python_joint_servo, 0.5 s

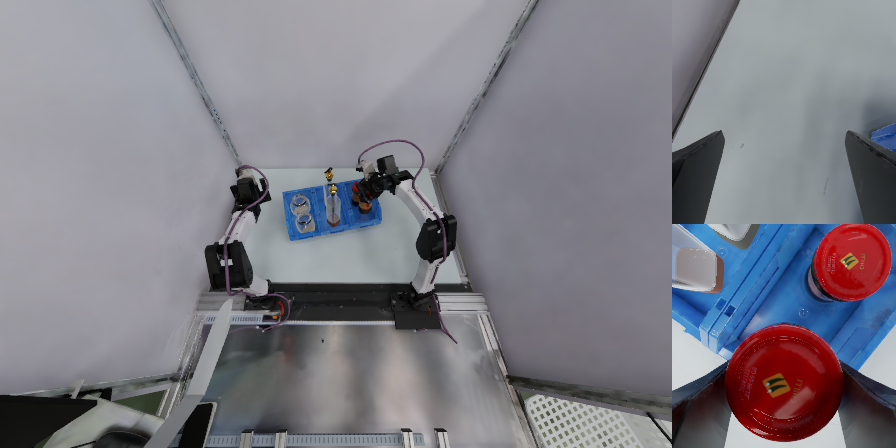R joints 18 107 99 -44 -20 -23, 430 -111 197, 44 51 -74, 76 -65 0, 68. L joints 7 84 59 -3 -12 -5, 427 396 193, 83 32 -46, 35 -94 -1, 87. Camera -196 20 977, 52 1 -86, 1 -100 0
right.servo_j([0.317, 1.865, 1.723, -0.760, -0.347, -0.402])
right.gripper.move(0.068)
left.servo_j([0.122, 1.467, 1.024, -0.049, -0.207, -0.093])
left.gripper.move(0.087)

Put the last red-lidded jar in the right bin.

right.servo_j([0.293, 1.891, 1.543, -0.451, -0.455, -0.474])
right.gripper.move(0.027)
left.gripper.move(0.088)
